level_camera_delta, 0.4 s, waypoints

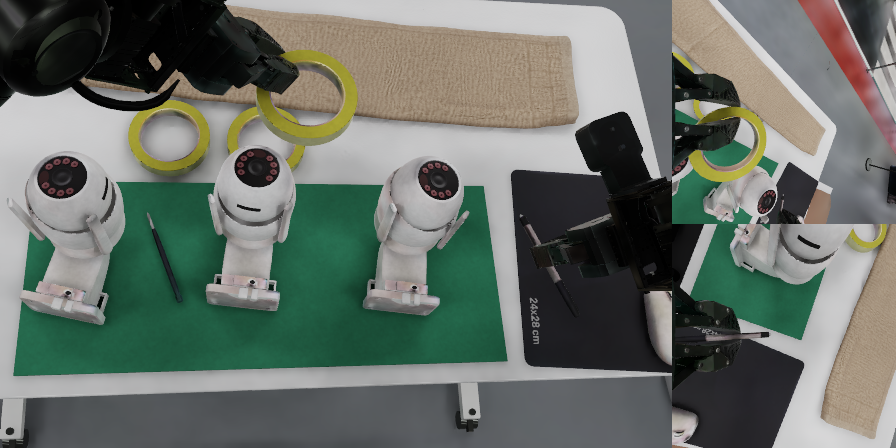R 374 760 269, -8 96 25, 93 -2 38, 9. L 29 617 417, 52 76 40, 61 0 -79, 16. Camera 851, 13 93 35, 99 -14 0

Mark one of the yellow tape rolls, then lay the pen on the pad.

R520535465498513501491 L500500500500500500484
